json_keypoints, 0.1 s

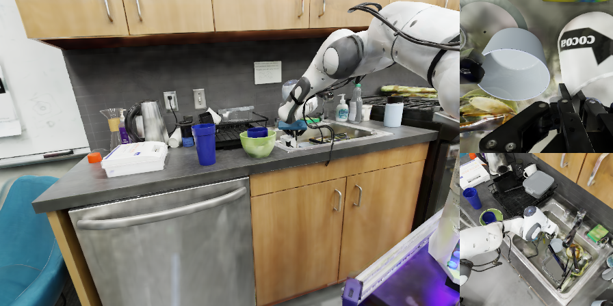R 779 -354 99, 25 -37 -90, 82 57 -1, 10. Camera -64 558 434, 82 -47 -31, -52 -85 -8
{"arm": {"points": [749.3, -309.4, 206.5, 766.7, -362.1, 99.1, 791.2, -345.3, 98.9]}}

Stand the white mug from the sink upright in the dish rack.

{"arm": {"points": [753.8, -311.8, 221.2, 775.6, -361.8, 113.8, 792.3, -350.5, 113.8]}}
